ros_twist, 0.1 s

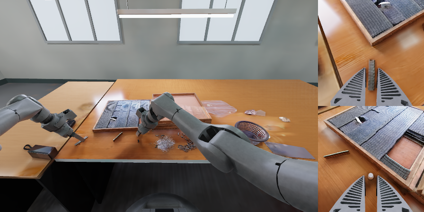R 494 148 19, 38 38 -85, 70 -71 0, 31. L 453 517 18, 33 -20 -92, -52 -85 0, 31. Base. Camera -117 25 630, 84 0 -54, 0 -100 0

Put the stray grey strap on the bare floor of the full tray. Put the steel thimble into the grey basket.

right_twist: {linear: {x: 0.007, y: 0.024, z: 0.013}, angular: {x: 0.00, y: 0.00, z: 0.00}}
right_gripper: {position: 0.027}
left_twist: {linear: {x: 0.005, y: 0.009, z: 0.002}, angular: {x: 0.02, y: -0.03, z: -0.04}}
left_gripper: {position: 0.026}
cmd_vel: {linear: {x: 0.000, y: 0.000}, angular: {z: 0.00}}
